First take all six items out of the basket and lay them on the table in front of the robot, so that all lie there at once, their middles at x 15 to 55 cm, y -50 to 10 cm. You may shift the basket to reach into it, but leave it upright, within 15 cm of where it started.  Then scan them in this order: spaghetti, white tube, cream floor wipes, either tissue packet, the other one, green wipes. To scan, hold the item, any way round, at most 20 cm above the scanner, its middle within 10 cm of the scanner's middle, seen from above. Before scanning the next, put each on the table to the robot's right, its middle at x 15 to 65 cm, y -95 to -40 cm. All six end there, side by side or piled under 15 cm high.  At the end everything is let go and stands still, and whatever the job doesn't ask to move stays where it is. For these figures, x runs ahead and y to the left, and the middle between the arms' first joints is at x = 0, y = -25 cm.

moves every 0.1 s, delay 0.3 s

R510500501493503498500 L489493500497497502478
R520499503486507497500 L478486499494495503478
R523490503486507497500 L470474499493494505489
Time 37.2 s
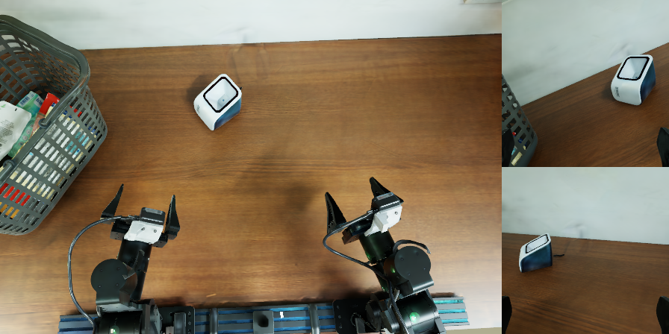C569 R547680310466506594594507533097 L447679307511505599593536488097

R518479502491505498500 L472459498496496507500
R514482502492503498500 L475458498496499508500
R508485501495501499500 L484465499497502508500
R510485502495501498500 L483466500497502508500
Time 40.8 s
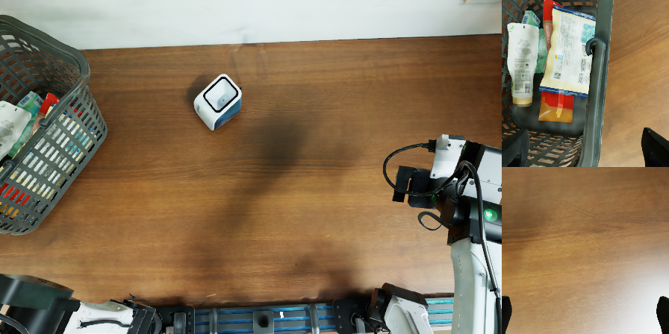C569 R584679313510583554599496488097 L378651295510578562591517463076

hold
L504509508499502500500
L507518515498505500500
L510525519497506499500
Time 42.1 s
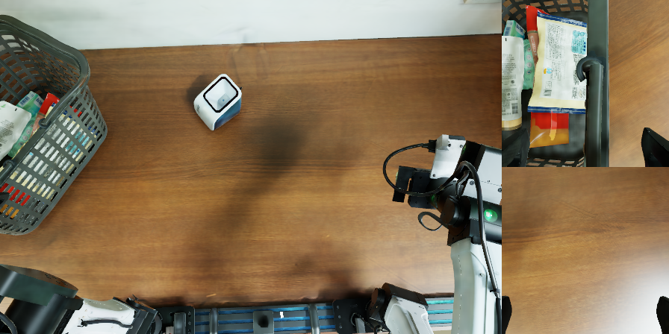C569 R584679313510583554599496488097 L381661304517578560588516454076

L508510505497501502500
L508509503497501501500
L507506500497500501500
L506504499
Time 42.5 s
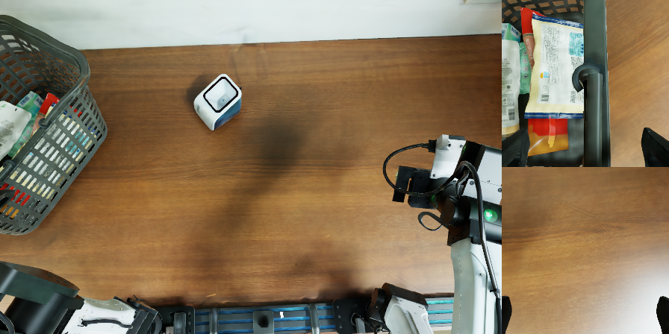C569 R584679313510583554599496488097 L382664306518579559587516452076

L506504499
L506503499
L506503499
L504501499
L502500499499500501460
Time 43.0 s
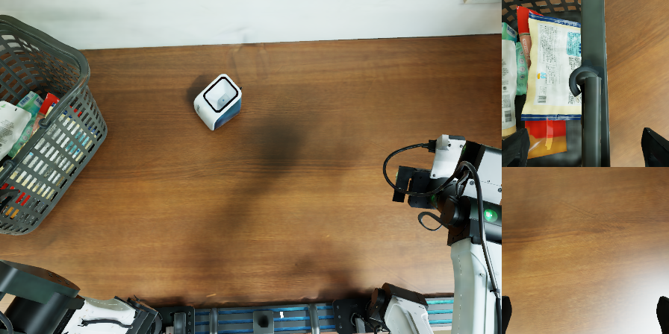C569 R584679313510583554599496488097 L383665306518579558586515452076

L501501500499500501460
L501501500500500500460
L501500500500500500463
L500499500500500500475
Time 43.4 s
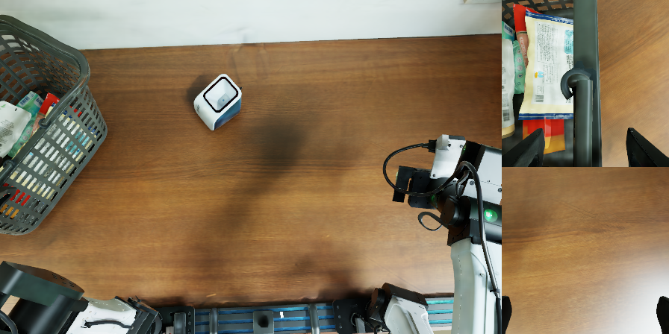C569 R584679313510583554599496488097 L383665306517580557586515452031

L500499500500500500481
L500499500500500500481
L500499500500500500480
hold
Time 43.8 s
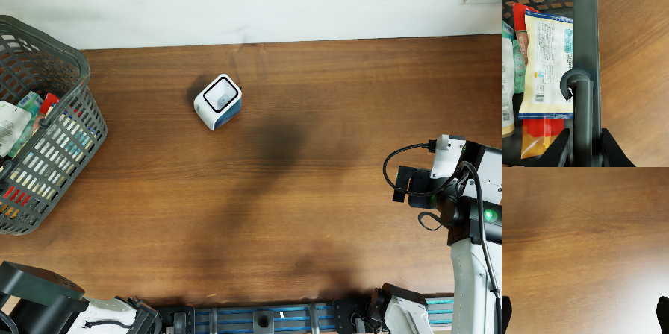C569 R584679313510583554599496488097 L383665306517580557586515452020

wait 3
L500495500
L500491500
L505489499500499501490
L510487497501497501490
L519488494501493501490
L528488491502490501490
L534488489502488500490
L533488491503488500490
L523488496504491500490
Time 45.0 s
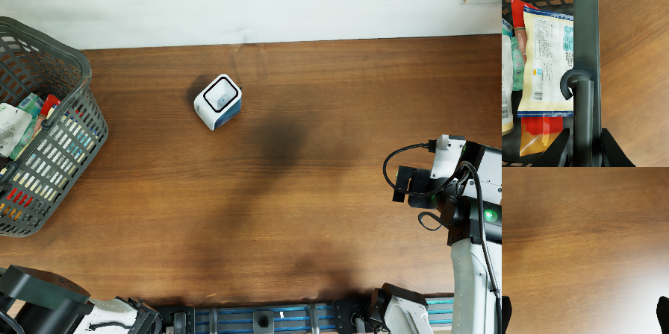C569 R584679313510583554599496488097 L389665303514582555589514457020

L518488498505491501490
L515488499505492501490
L514488499505492501490
L512488499505494501490
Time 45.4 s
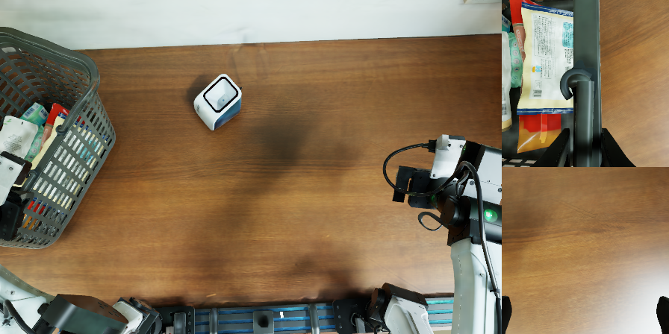C569 R584679313510583554599496488097 L397665301509583555593513464020

L509488500506495501490
L505491502506496502490
L502494504506497502490
L500497505505498502490
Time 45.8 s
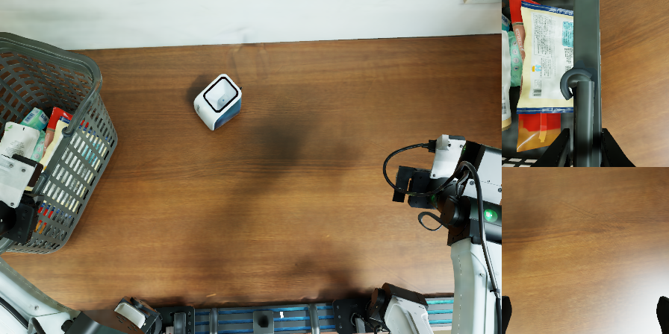C569 R584679313510583554599496488097 L402665299506583555595513470020

L498500505505499501490
L498500504504500501490
L497499504504500501490
L497499504503500501490
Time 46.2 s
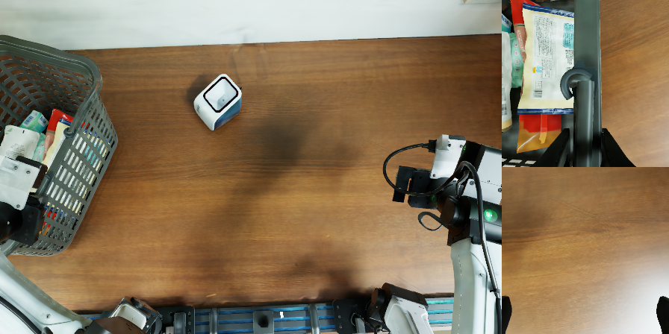C569 R584679313510583554599496488097 L403665299504582556595514473020

L497500504503500501490
L497499504503501501490
L497500504503501501540
L497499504502501501540
L499501502501501499540
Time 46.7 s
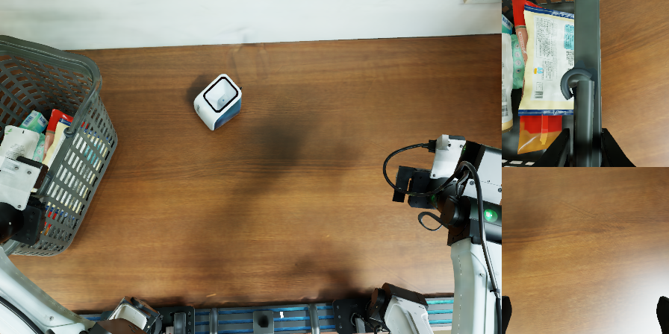C569 R584679313510583554599496488097 L403665299504582557595514473020

L502503499499500498517
L501503499499500498510
L501503499
L501503499
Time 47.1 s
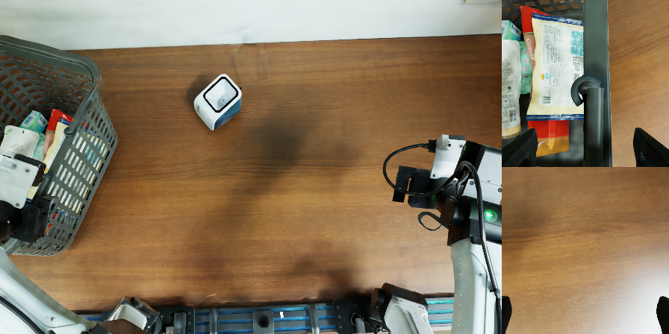C569 R584679313510583554599496488097 L402664301502580560595517473072

L501503499
L500503499
L500503499
hold
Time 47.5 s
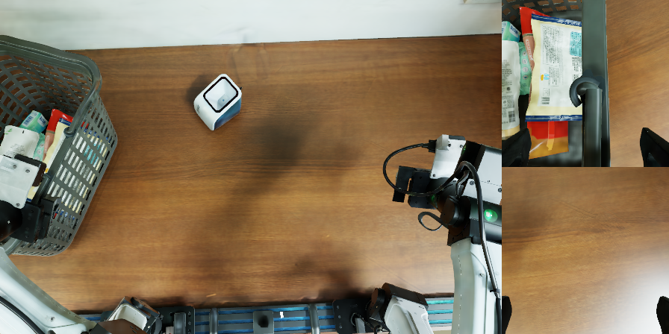C569 R584679313510583554599496488097 L402664301503580560595516473074

hold
hold
hold
L500489494
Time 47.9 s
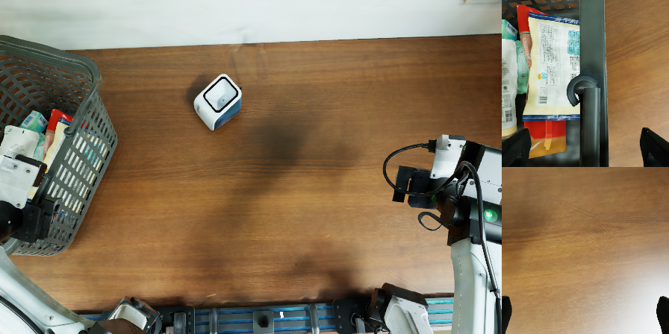C569 R584679313510583554599496488097 L402665300504580559595516473074

L500477488499501500500
L493453487502500504500
L486433490507498509500
L477442504507497509500
L469459516505496507500
L465474523502495503500
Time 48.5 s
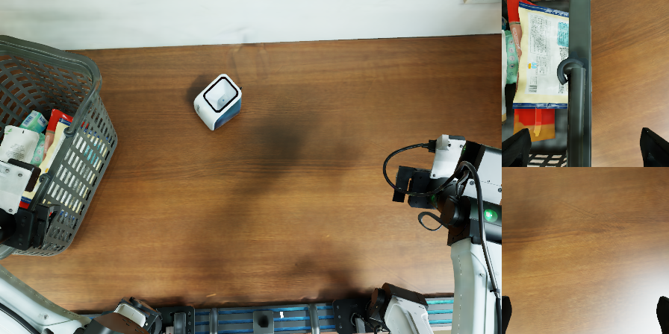C569 R584679313510583554599496488097 L403655295506582556596511474074

L467490525499495499500
L470501526497496498500
L472508527496497497500
L475515526495497498500
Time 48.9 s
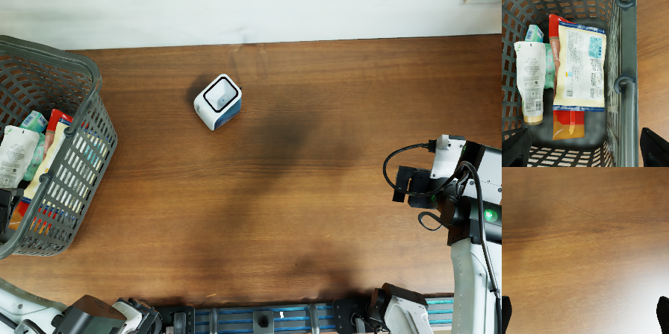C569 R584679313510583554599496488097 L391647302502581559597513478074

L478520525494498498500
L481522524494499499500
L482525524494499499500
L484526523493500498500
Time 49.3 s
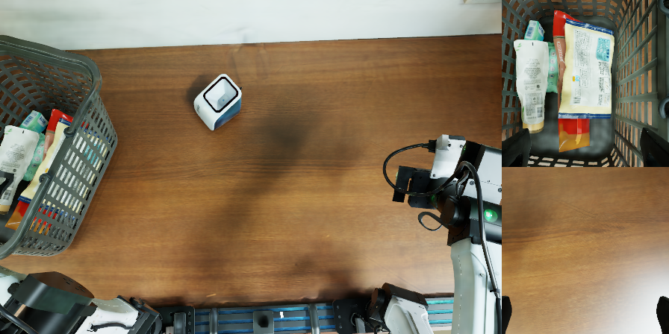C569 R584679313510583554599496488097 L385655309509584554597504478074

L486527523493500497500
L486529524492501497500
L487529524491502496500
L488526523491503497500
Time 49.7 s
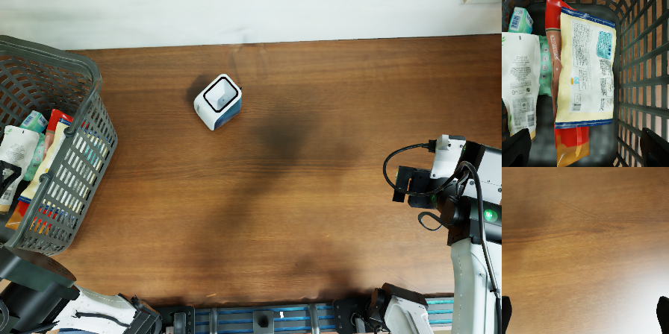C569 R584679313510583554599496488097 L381666315516587546597495476074

L491517516494502499500
L494513514496502500500
L496509512497502501500
L498510513497502501500
